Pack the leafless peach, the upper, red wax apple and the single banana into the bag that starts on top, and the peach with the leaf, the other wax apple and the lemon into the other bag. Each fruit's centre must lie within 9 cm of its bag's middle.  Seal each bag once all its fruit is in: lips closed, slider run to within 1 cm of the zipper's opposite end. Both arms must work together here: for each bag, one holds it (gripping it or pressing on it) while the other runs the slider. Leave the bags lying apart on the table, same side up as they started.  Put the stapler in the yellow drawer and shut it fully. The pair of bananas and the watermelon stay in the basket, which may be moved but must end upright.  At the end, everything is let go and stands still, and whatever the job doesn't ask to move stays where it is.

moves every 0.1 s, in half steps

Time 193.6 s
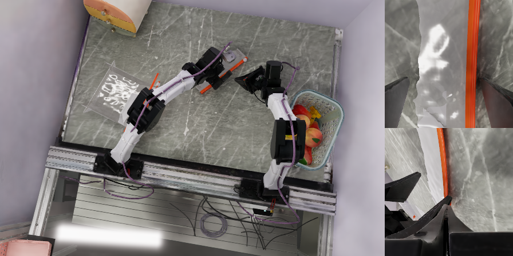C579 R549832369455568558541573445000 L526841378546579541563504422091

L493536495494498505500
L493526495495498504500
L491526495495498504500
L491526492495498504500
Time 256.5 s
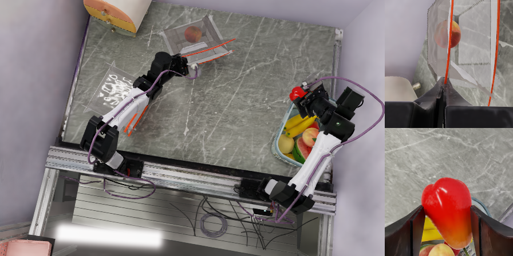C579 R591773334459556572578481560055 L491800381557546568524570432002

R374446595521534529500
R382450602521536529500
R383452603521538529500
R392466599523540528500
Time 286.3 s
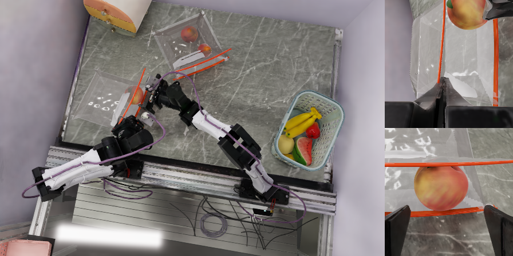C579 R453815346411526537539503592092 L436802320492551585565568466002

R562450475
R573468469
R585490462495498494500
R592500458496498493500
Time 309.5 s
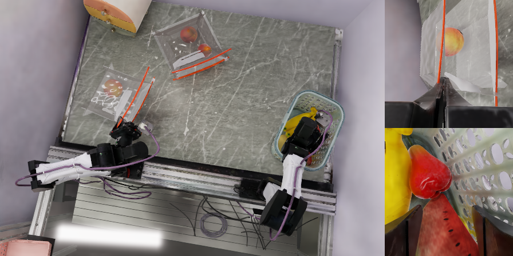C579 R625828304570562535564467431062 L436800319503535593563572471002

R522532536508494501500
R519530533507494502500
R517528527505494503500
R516530523503494503500
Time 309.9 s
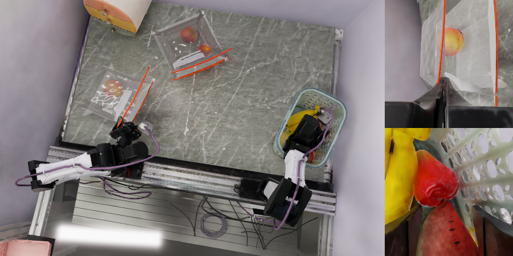C579 R628831309570560538565468431062 L436800319503535593563572471002

R512530518
R509528514
R508530509497496505500
R506532508497496505500
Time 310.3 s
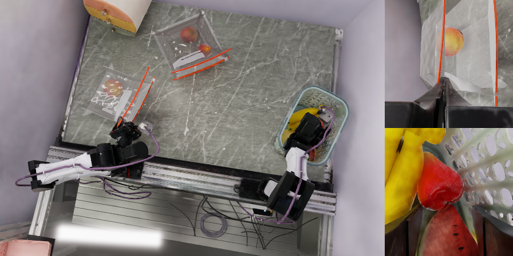C579 R630833311570559540565469431062 L436800319503535593563572471002

R508534506497496505500
R505530503497498505500
R503526500495498507500
R499522498494498505500
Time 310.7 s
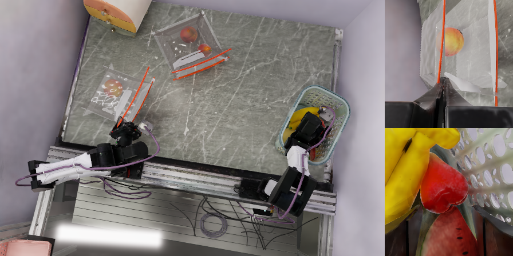C579 R631835313570559540565469431062 L436800319503535593563572471002

R497520497494498505500
R499520496494498505500
R499518496494498505500
R497518497494498505500
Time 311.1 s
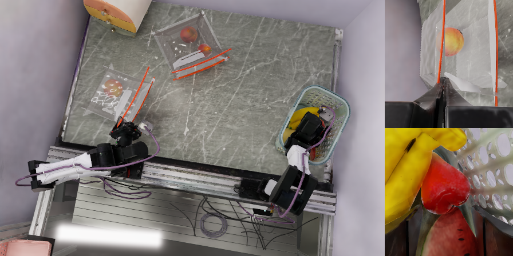C579 R631836313570559540566469431062 L436800319503535593563572471002

R496514495495498504500
R498510494
R498508494
R498506494
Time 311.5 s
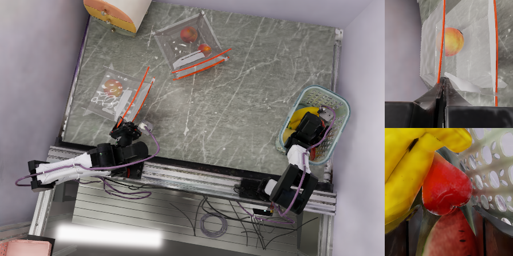C579 R631836313569560540566470431062 L436800319503535593563572471002

R498506494
R498506494
R498504494
R498504494
R498504494
R498504494
R498504494
R498504494
R498504494
R499504496
R499504496
R499502496
R499502496
R497502497
R497502497
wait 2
R499502498498500501494
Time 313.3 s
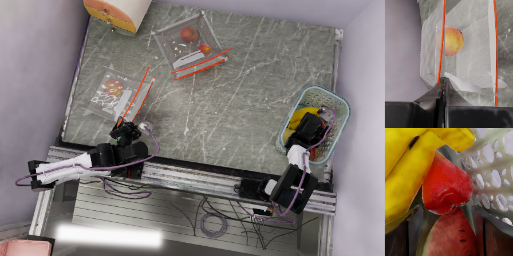C579 R631837312569561540567470432062 L436800319503535593563572471002

R499500498500500500494
R500500500500500500489
R500498500500500500489
R500498503500500500489
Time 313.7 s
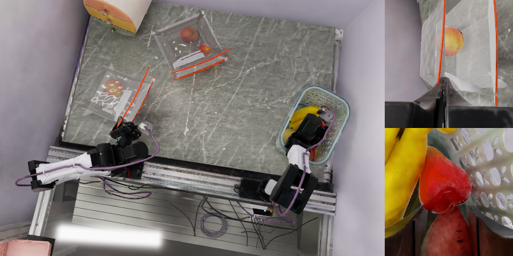C579 R631837312569562539566469432050 L436800319503535593563572471002

R500498503503500500489
R501498504503500500489
R501496504503500500489
R501496507504500499489
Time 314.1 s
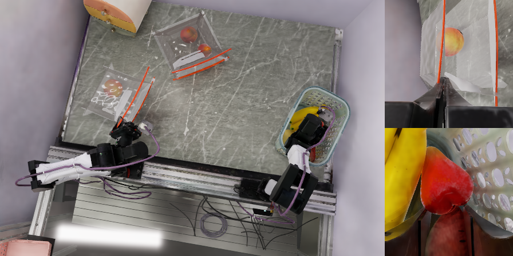C579 R630838311568562538567468433041 L436800319503535593563572471002

R501496507504500499489
R502496506504500499489
R502496506504500499489
R502494506504500499489
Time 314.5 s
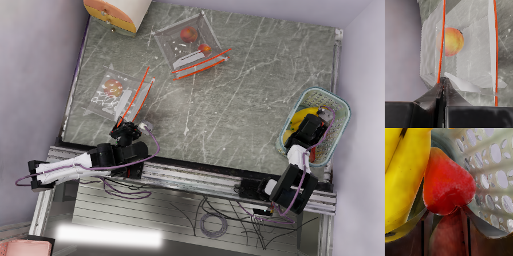C579 R630838311568562538567468433036 L436800319503535593563572471002

R502494506504500499489
R502494506504500499489
R502494506504500499489
R502494506504500499494
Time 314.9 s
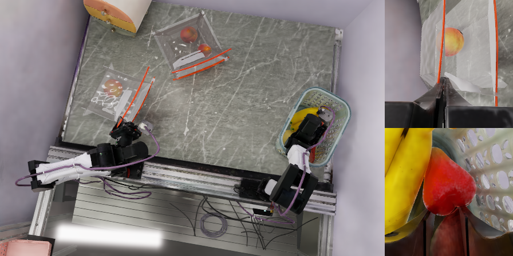C579 R630838311568562538567468433033 L436800319503535593563572471002

R502494506504500499494
R502496506504500499494
R502494506504500499504
R502496506
R502496506
R502496506
R502496506
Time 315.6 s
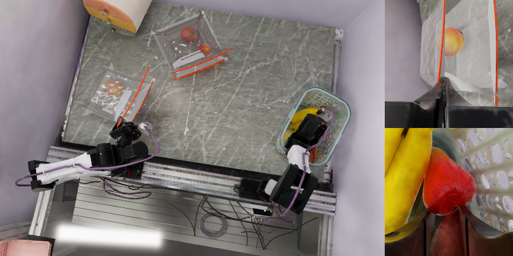C579 R630838311568562538567468433033 L436800319503535593563572471002

R502496506
R502496506
R501496504
R501496504
R501496504
R501496504
R501496504
R501496504
R500496503
R500498503
hold
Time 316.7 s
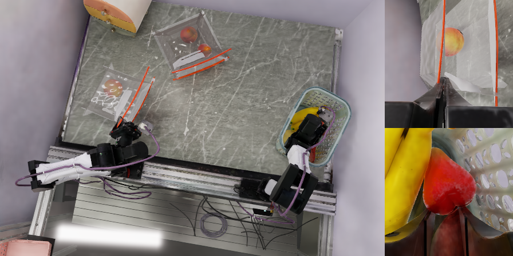C579 R631838312568562539567469432032 L436800319503535593563572471002

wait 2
R495498504
R489496506
R487496506
R482496507
R478496508
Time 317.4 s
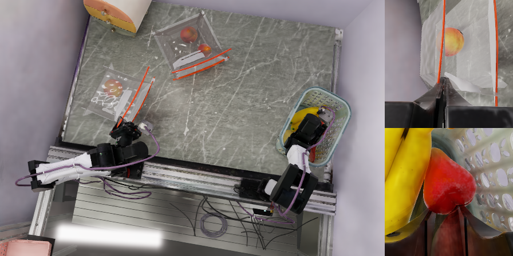C579 R630837312569561539566469431031 L436800319503535593563572471002

R474496509
R477498506498498501504
R481500502
R486500499
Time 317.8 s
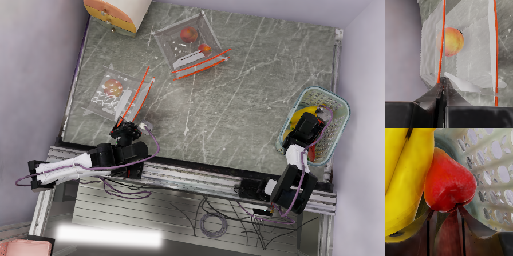C579 R629837313570560539565470430027 L436800319503535593563572471002

R487500497496498501504
R489500499494498499500
R489500499493496501500
R490500498494498499504
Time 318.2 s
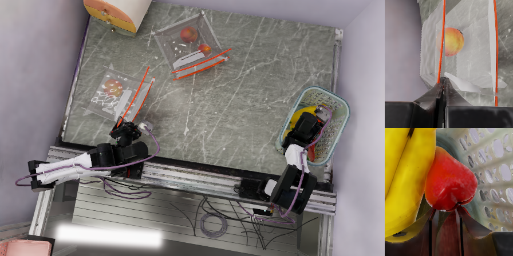C579 R628837313569560539566470431023 L436800319503535593563572471002

R493500498
R496500498496500501504
hold
R503500497497500500504
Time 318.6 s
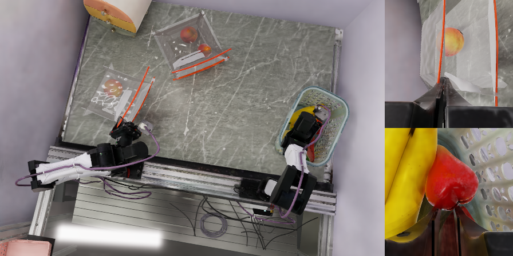C579 R627837313569561539566469432019 L436800319503535593563572471002

R503500497
R504498499499500498504
R504498499
R504498499
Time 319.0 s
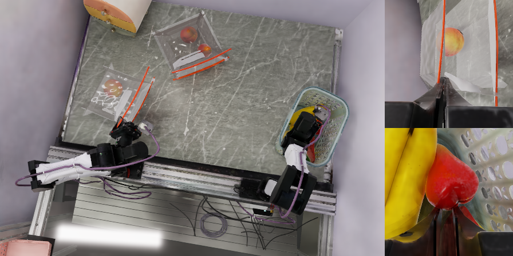C579 R627837313568562539566469432016 L436800319503535593563572471002

R504498499500500500504
R504496502
R504496502
R504496502
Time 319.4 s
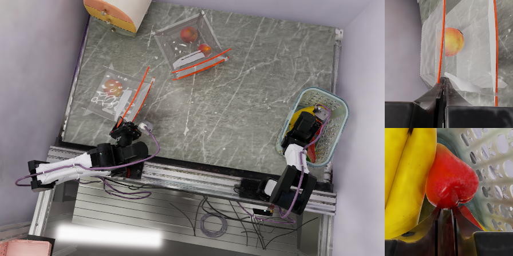C579 R626837313568562538566469432014 L436800319503535593563572471002

R504496502502500499504
R504496502
R503496503
R503496503
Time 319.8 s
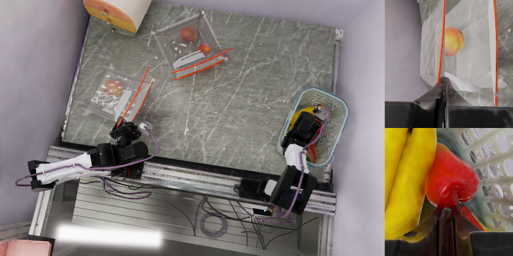C579 R626837313568562538567469432011 L436800319503535593563572471002

R501496504502500499504
R501496504
R501496504
R503496503
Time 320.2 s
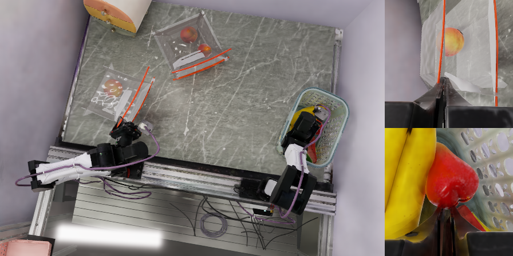C579 R626837313568562538567469432009 L436800319503535593563572471002

R503496503502500499504
R503496503
R503496503
R503498503
R503498503
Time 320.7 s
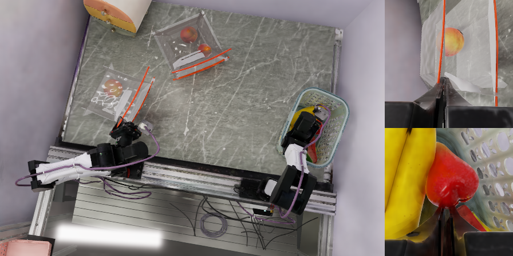C579 R626837313568562538567469432008 L436800319503535593563572471002

R504488505502500499533
R504480505502500499533
R503482503502500499540
R497494497500500500531
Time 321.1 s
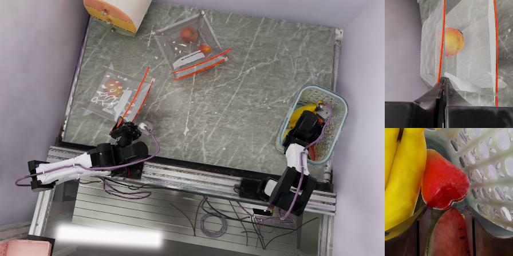C579 R628834314569560540566469432051 L436800319503535594563572471002

R494506492497500503525
R495510491495500504512
R495510491
R495510491
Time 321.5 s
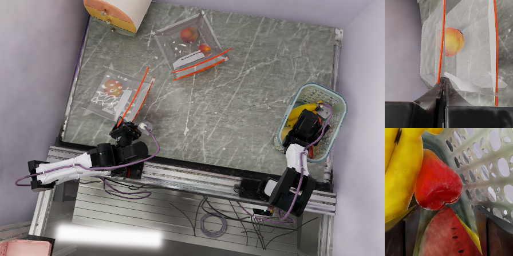C579 R628834314569560540566469432068 L436800319503535594563572471002

R495510491
R495510491
R495510491
R495510491
R495508491
R496508493
R495508494
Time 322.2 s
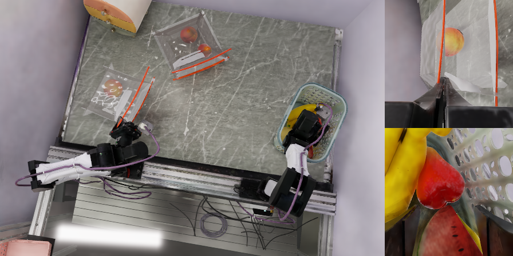C579 R628834314569561540567469432068 L436800319503535594563572471002

R496506495
R497506497
R499504496
hold
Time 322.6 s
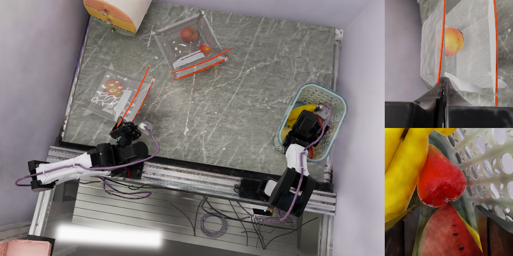C579 R627835313568562539567469433069 L436800319503535594563572471002

hold
hold
R502500499502502499494
R502500499502502499494
R500500500502502499493
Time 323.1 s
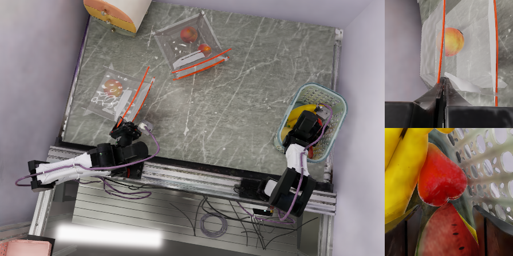C579 R627835313568562539567469432064 L436800319503535594563572471002

hold
hold
hold
hold
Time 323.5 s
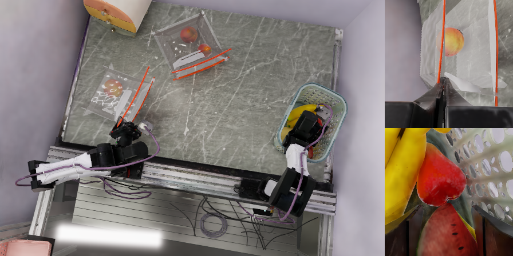C579 R627835313569562538566469432062 L436800319503535594563572471002

hold
R500486503
R501470504500498500500
R504464507496492501500
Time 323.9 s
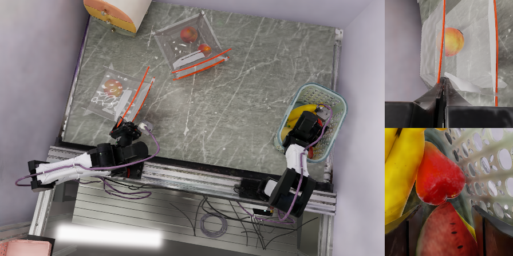C579 R627834312569562538566468432062 L436800319503535594563572471002

R504460512490486503500
R508460519487480506500
R511466522482474507500
R509472521479470509500
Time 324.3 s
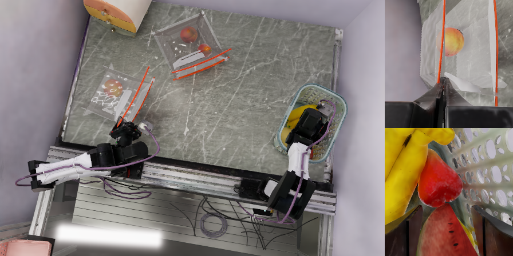C579 R628830314566565538570466437062 L436800319503535594563572471002

R506480521475466510500
R505486522473464512500
R505492522472464513500
R501494517478470511500
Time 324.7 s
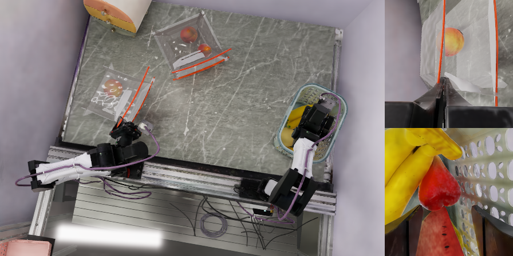C579 R629828316558571539578463450061 L436800319503535594563572471002

R500494513485478507500
R499494508491484505500
R500494510495488504500
R502492512498492504500
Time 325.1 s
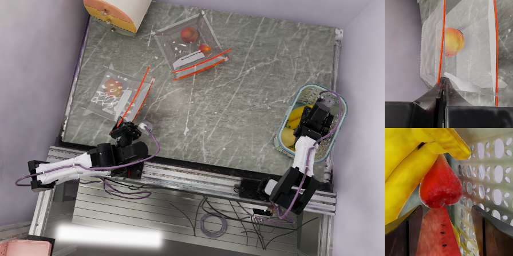C579 R629829316555574538581462455061 L436800319503535594563572471002

R503490513498492504500
R503490513500494503500
R502494509
hold
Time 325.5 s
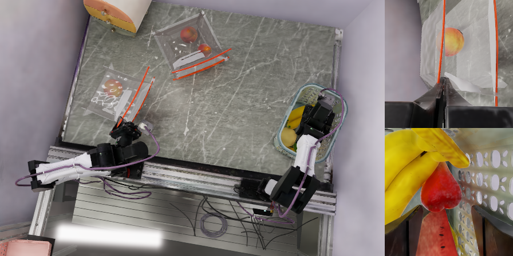C579 R629827317553575539583463458061 L436800319503535594563572471002

hold
hold
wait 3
R504508499
R507518499
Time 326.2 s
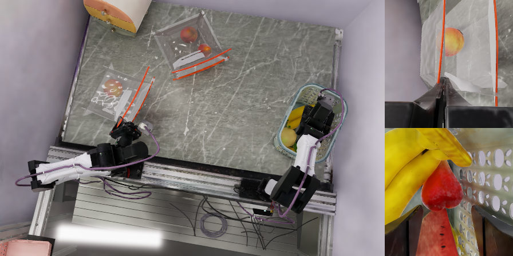C579 R629828317553576539583463458061 L436800319503535594563572471002

R507524499
R506528501
R503524497
R501526494
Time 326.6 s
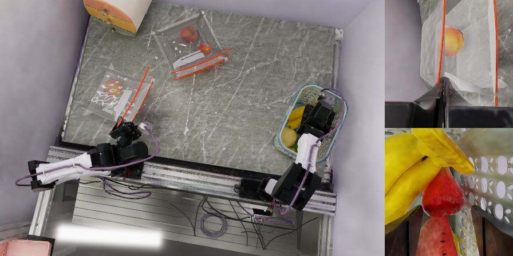C579 R630829319553575540583464458061 L436800319503535594563572471002

R497532490
R498532488
R497534487
R497534487
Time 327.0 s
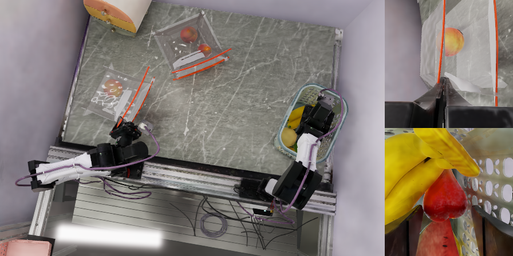C579 R631831319553575540583464458061 L436800319503535594563572471002

R497530487
R496528485
R497522487
R496520485
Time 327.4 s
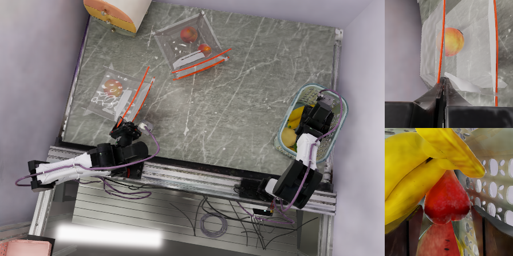C579 R631833319553575540583464458061 L436800319503535594563572471002

R496518485
R496518485
R496516485
R496514485
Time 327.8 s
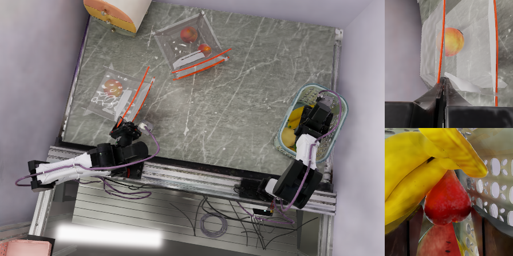C579 R631833319553574541583464457061 L436800319503535594563572471002

R496512485
R496510485494500502500
R496510485494500502500
R496508488494500502500
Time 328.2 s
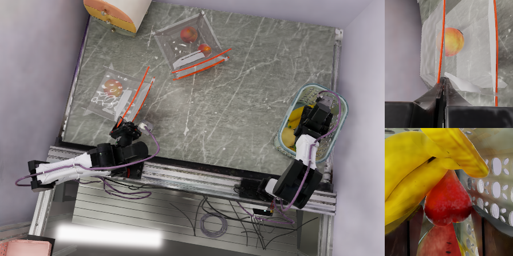C579 R631834319554573542583464457060 L436800319503535594563572471002

R496508488494500502500
R496508488494500502500
R496508488494500502500
R496506488
R495506491
R499502496
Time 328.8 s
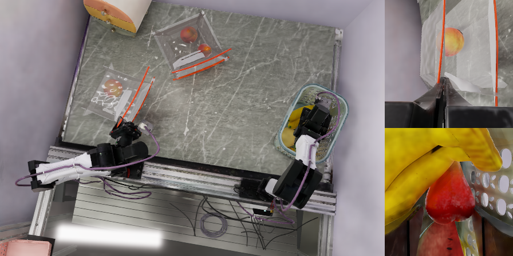C579 R630836316553576538583463459060 L436800319503535594563572471002

R502494506
R504490512506502498500
R506490513506502498500
R506490513506502498500
R506490513506502498495
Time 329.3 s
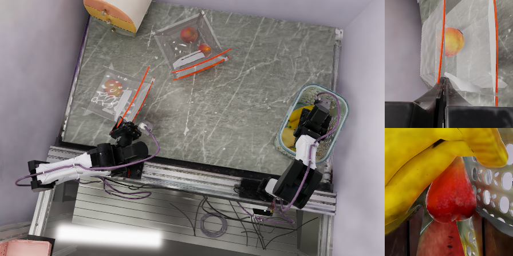C579 R630836315552577537584463460060 L436800319503535594563572471002

R506490513506502498495
R506490513506500498490
R504490515507500499490
R503490516507500499490
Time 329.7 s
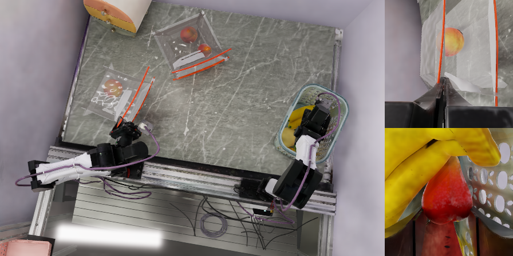C579 R630836315554576536583462458051 L436800319503535594563572471002

R501492514507498499490
R501492514506498501495
R501492514506498501495
R501492514506498501495
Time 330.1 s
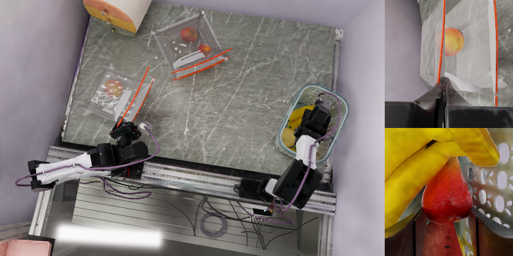C579 R630836315553576537583462458050 L436800319503535594563572471002

R502492512504498499505
R502494509
R502494509
R502494509
R504494507
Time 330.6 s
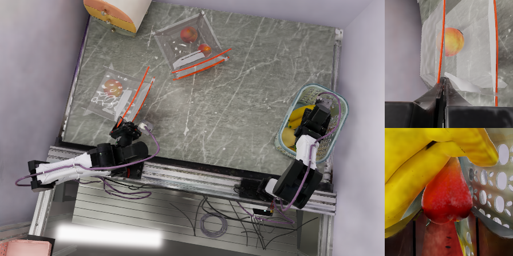C579 R630836316553576538583463458050 L436800319503535594563572471002

R502496506
R504496505
R503496503
R503496503
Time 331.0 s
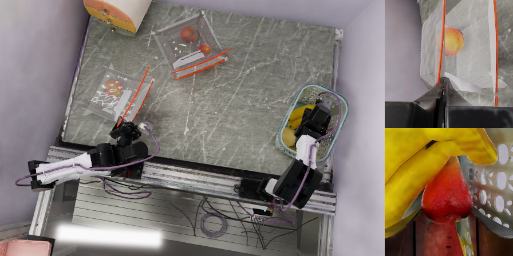C579 R630835316553576538583464458050 L436800319503535594563572471002

R503496503
R503496500
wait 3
R499488496500500500507
R495478491
R487466485
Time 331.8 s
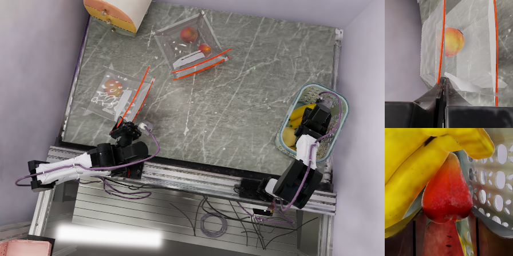C579 R631834317553575539583464458050 L436800319503535594563572471002

R480454475
R471446467
R461448459
R453450455491500505500
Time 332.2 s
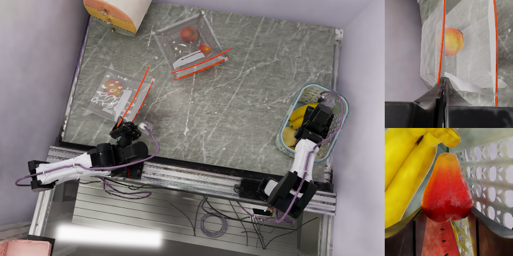C579 R629824316555571544582463457050 L436800319503535594563572471002

R450452451487502506500
R451446455485504507500
R454440460485506507500
R457436466485506507500
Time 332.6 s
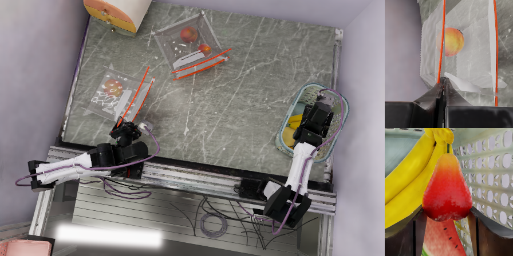C579 R624812316555571545583463457050 L436800319503535594563572471002

R461434468485506507500
R471462464485506507500
R478490461485506507500
R483518457482506507500
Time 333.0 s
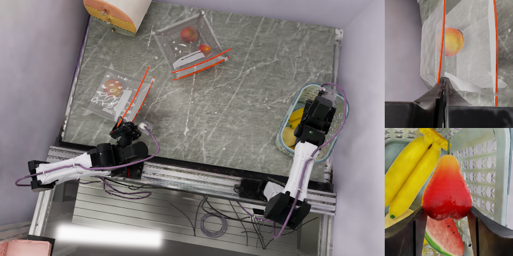C579 R621802317555571545582464457050 L436800319503535594563572471002

R484524459482506507500
R487520465487504506500
R489518468488504504500
R490516472490502503500
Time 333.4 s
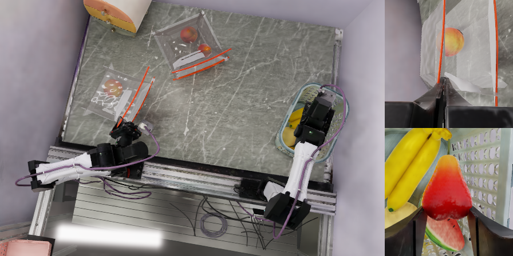C579 R620803314554573542583463457050 L436800319503535594563572471002

R492514478491502502500
R495514484493502504500
R497514490494500502500
R498512494
